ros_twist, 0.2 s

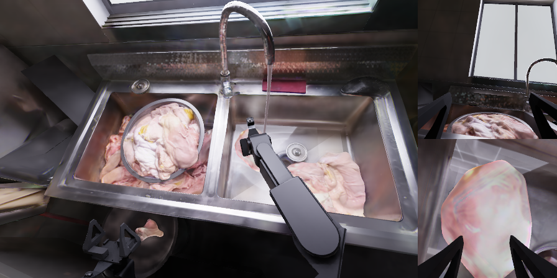R 679 -144 -140, 34 10 -93, 30 -95 0, 58. L 300 235 85, 74 10 67, 4 -99 10, 99. Camera 322 -139 630, 43 21 -88, 15 -97 -16

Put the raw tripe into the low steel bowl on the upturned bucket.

right_twist: {linear: {x: -0.005, y: 0.006, z: -0.032}, angular: {x: 0.00, y: 0.00, z: 0.00}}
right_gripper: {position: 0.060}
left_twist: {linear: {x: 0.000, y: 0.000, z: 0.000}, angular: {x: 0.00, y: 0.00, z: 0.00}}
left_gripper: {position: 0.100}
